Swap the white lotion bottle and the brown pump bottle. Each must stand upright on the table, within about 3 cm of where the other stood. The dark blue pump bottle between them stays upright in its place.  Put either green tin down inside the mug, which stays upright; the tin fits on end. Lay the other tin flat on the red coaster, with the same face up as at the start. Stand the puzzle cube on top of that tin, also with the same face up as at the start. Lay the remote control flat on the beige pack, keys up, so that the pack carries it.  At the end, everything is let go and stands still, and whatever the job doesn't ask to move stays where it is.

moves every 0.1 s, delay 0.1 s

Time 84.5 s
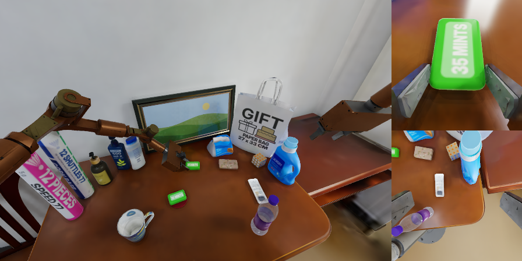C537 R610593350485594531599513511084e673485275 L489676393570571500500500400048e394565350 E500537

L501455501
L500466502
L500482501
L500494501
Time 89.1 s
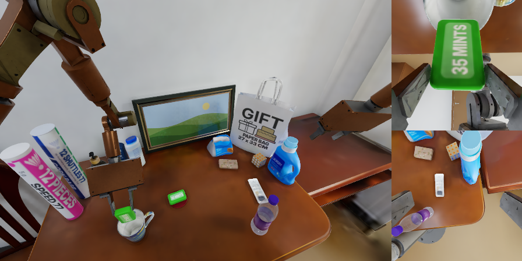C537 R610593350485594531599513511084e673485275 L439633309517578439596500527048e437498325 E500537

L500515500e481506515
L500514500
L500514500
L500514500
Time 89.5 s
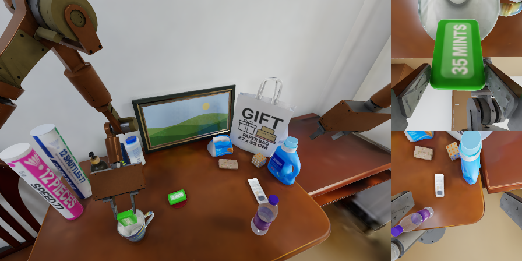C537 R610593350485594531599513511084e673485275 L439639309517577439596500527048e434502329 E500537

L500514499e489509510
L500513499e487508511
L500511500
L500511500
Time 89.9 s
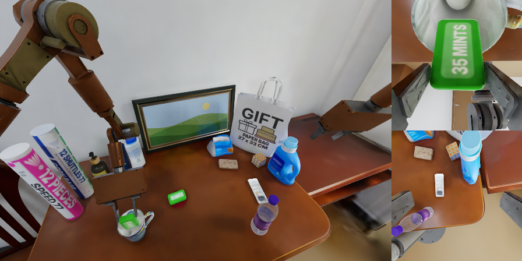C537 R610593350485594531599513511084e673485275 L439644309516578439597500526048e431506332 E500537

L500510500
L499509500
L500508500e490505506
L500507499e489504507
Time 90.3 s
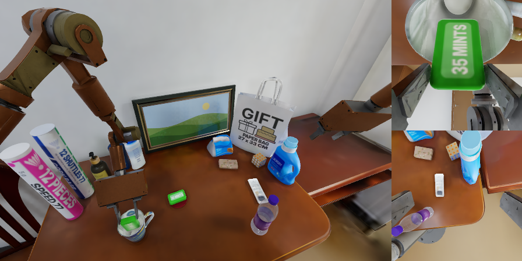C537 R610593350485594531599513511084e673485275 L439648309516577439596500526048e431509334 E500537

L500506500
L500506500
L500505500
L500505500
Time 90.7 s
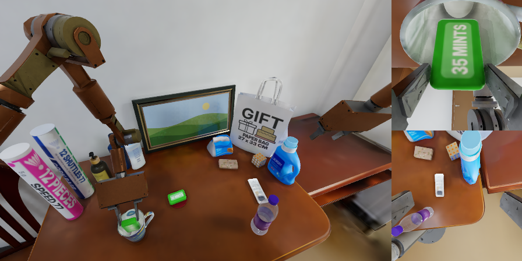C537 R610593350485594531599513511084e673485275 L439651309517577439596500526048e428512336 E500537

L500504500
L500504500e492502504
L500504500e491502504
L500503500
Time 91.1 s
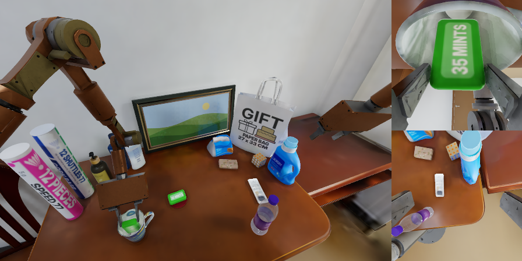C537 R610593350485594531599513511084e673485275 L439653309516577439597500526048e427513337 E500537

L500502500
L500502500
L500503500
L500503500
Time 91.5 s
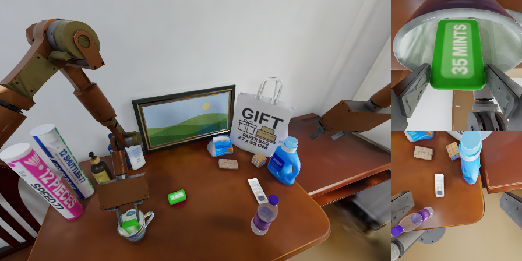C537 R610593350485594531599513511084e673485275 L439654309516577439596500526048e426514338 E500537

L500502500
L500502500e493501503
L499503499e492501503
L500503500
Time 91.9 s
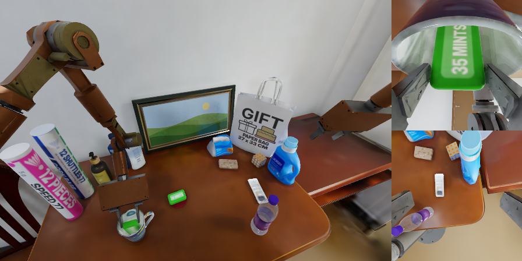C537 R610593350485594531599513511084e673485275 L439655309516577439597500526048e426515339 E500537

L500502500
L500502500
L500502500
hold
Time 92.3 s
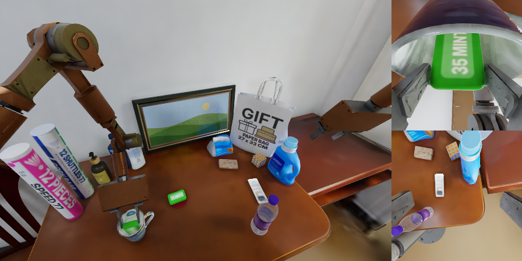C537 R610593350485594531599513511084e673485275 L439656309516577439596500526048e425516339 E500537

hold
hold
hold
L500500500501500500514
L500500500501500500509
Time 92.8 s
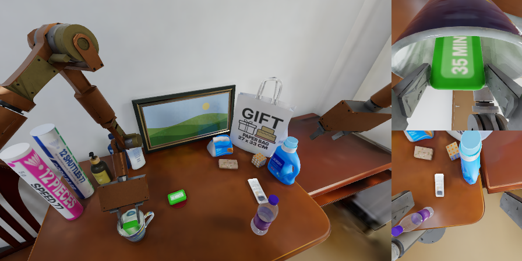C537 R610593350485594531599513511084e673485275 L439656309517578439596500526052e425516340 E500537

hold
hold
hold
hold
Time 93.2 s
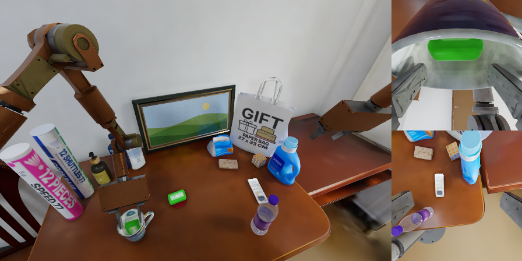C537 R610593350485594531599513511084e673485275 L439656309517578439596500527057e425515339 E500537

hold
L500482500
L500464500
L500456501
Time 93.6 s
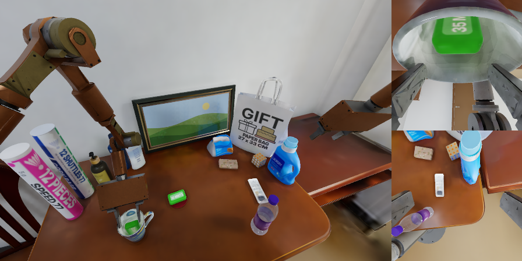C537 R610593350485594531599513511084e673485275 L439651309516578439597500526057e425512338 E500537

L500457501
L501475501
L501493501
hold
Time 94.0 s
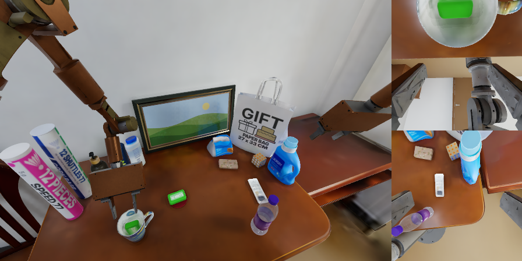C537 R610593350485594531599513511084e672484275 L439638309517578440597500526057e423499332 E500537

hold
R490484502
R479468505
R474463507
R474463507
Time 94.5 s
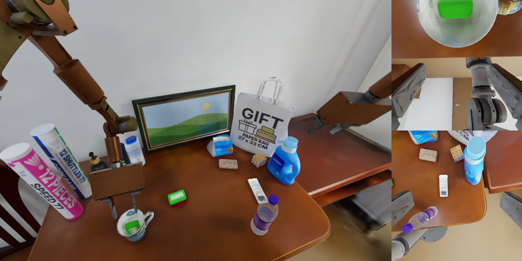C537 R604585351484594530599513511084e670482275 L439638309517578440597500526057e423499332 E500537

R475463506
R475462506
R485478504
R495494501
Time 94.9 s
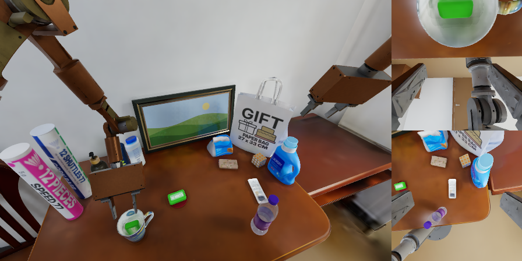C537 R593568355484594531599513511084e663476276 L439638309517578440597500526057e423499332 E500537

hold
hold
R500501502499501499500e498499503
R499504506499500498500e493500510
R498509513498499497500e489501520
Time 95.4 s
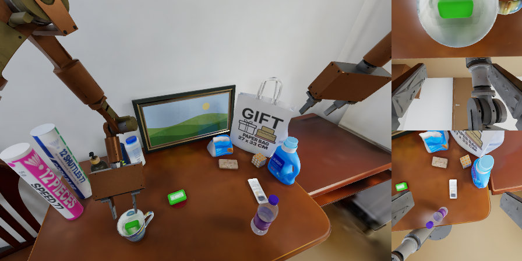C537 R593569355485594530599512510084e661476278 L439638309517578440597500526057e423499332 E500537

R496516518496499495500e483504531
R493523522494498493500e478508541
R491530525493497492500e474514549
R488538527492497493500e471521554
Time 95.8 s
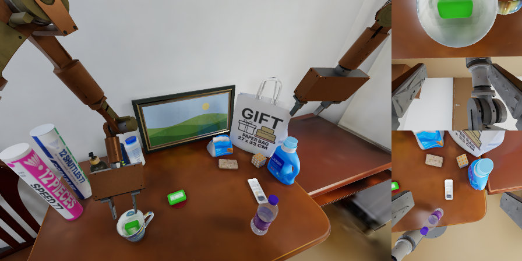C537 R591578365494597523599504513084e652480294 L439638309517578440597500526057e423499332 E500537

R485547525491497493500e470530557
R483557522489497493500e469541560
R481566518487498494500e469551559
R481573512486498495500e470560556
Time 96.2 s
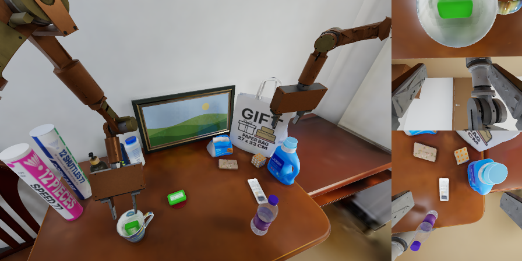C537 R584600375502600507599497516084e640496318 L439638309517578440597500526057e423499332 E500537

R481579504486499496500e473569550
R483581495485500497500e476573541
R485582487484501498500e479576533
R486582480484502499500e481579525
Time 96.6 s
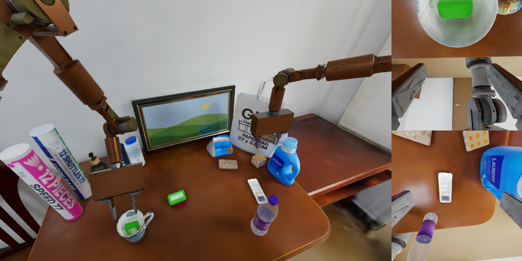C537 R576633375506599486598496518084e630524336 L439638309517578440597500526057e423499332 E500537

R489578474485502499500e485576516
R492571470486502499500e487570509
R494560470487503500500e490561503
R496549472489503500500e492550499
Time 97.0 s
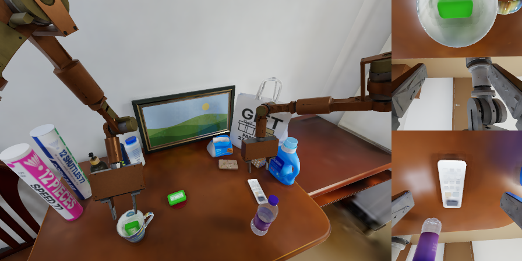C537 R573659366506595468599498515084e625549342 L439638309517578440597500526057e423499332 E500537

R498534478492502500500e494536498
R498520486495501500500e496522498
R500508494e498509499
R500502499
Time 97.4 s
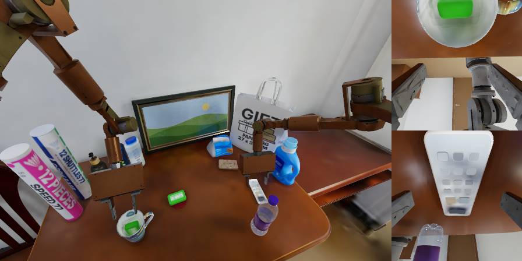C537 R572672358505591458599500512084e623564341 L439638309517578440597500526057e423499332 E500537

hold
hold
hold
R500502501500500500493
R500505502500500500493
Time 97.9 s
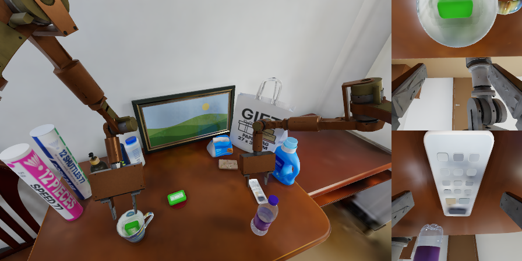C537 R572672358505591458599500512080e623564341 L439638309517578440597500526057e423499332 E500537

R500505501
R500504501
R501504501
R500504501
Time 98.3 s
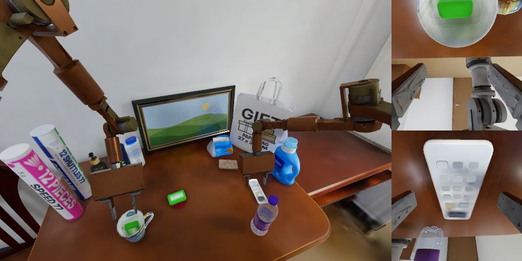C537 R572674359505591458599500513079e622565341 L439638309517578440597500526057e423499332 E500537

R500503500
R500503500
R500503500
R500503500
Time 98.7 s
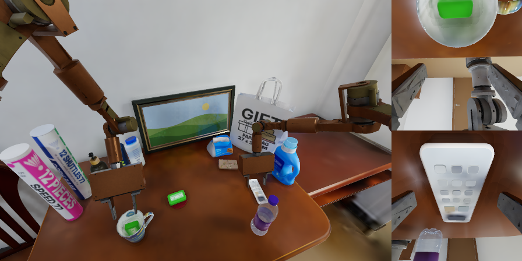C537 R572675359505591458599500513078e622566341 L439638309517578440597500526057e423499332 E500537

R500503500
R500503500
R500502500
R500502500
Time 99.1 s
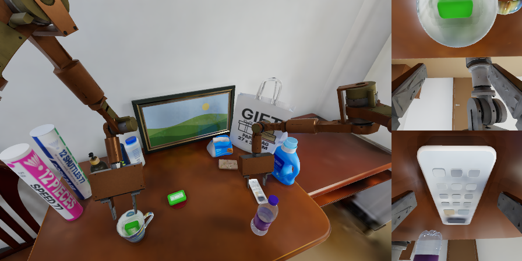C537 R572676359505591458599500513078e621567341 L439638309517578440597500526057e423499332 E500537

R500503500
R500503499
R500503500
R500503500
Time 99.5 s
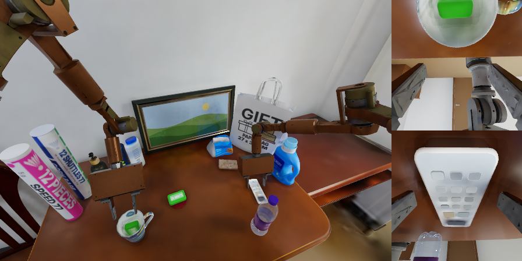C537 R572677359505591458599500513078e621567341 L439638309517578440597500526057e423499332 E500537

R500502500
hold
hold
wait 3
R500500500500500500461
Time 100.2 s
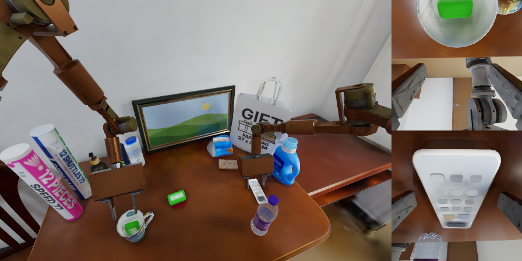C537 R572678359505591458599500513078e621568341 L439638309517578440597500526057e423499332 E500537

R500501500500500500461
R500500500500500500481
R500500500500500500490
R500501500500501500490
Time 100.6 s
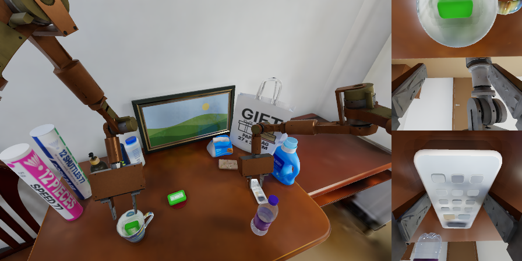C537 R572678359505591458599500513050e621567341 L439638309517578440597500526057e423499332 E500537

R500500500500500500490
R499477500
R500455500
R500444502
R500445500
R501444501
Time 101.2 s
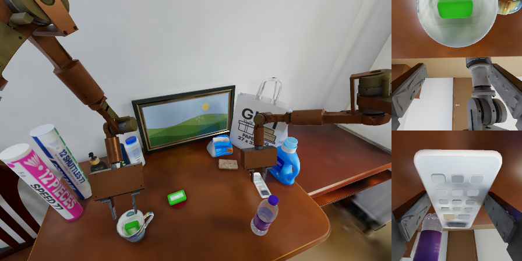C537 R572658358506591458599500513050e626555341 L439638309517578440597500526057e423499332 E500537

R500443501
R500467501
R500491502
hold
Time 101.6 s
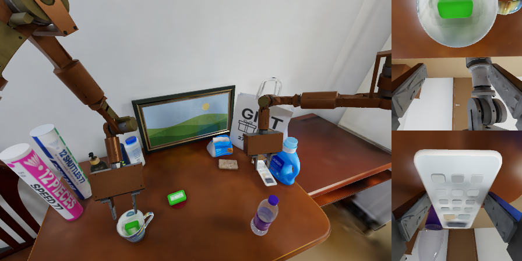C537 R572643359505591459599500513050e629545341 L439638309517578440597500526057e423499332 E500537

hold
hold
R499500500500502500490e500500500
R497503501501505500490e500500500
R494507502502508499490e499501500
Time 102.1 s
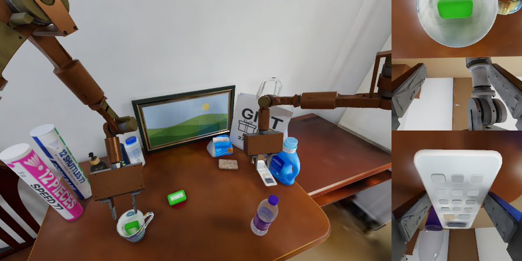C537 R571643359504591459600500510050e629546341 L439638309517578440597500526057e423499332 E500537

R490510504502512499490e498501501
R487512506502516499490e498501501
R485514507503520499490e499501500
R484516509504523500490e499501500
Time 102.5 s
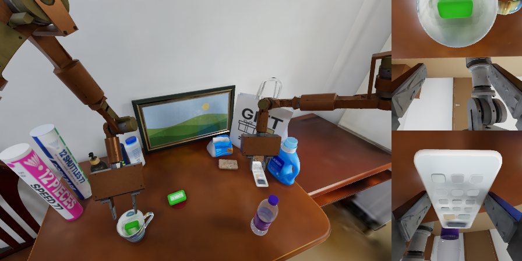C537 R566648362496593463599498486050e628546341 L439638309517578440597500526057e423499332 E500537

R483517511503525500490e499501500
R482517513502528499490e497502501
R482518515502529499490e497502501
R483517517502531500490e498501501
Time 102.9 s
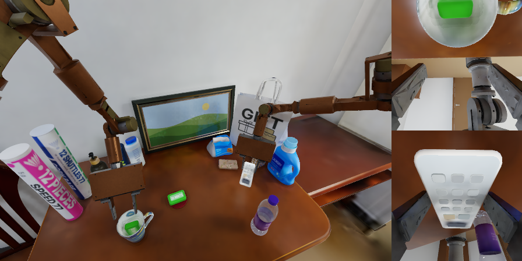C537 R559656368483594471585499447050e627547341 L439638309517578440597500526057e423499332 E500537

R483516518502532501490e499501501
R485516520501532501490e498502501
R487515522500533501490e497502501
R489513524500532502490e497501501
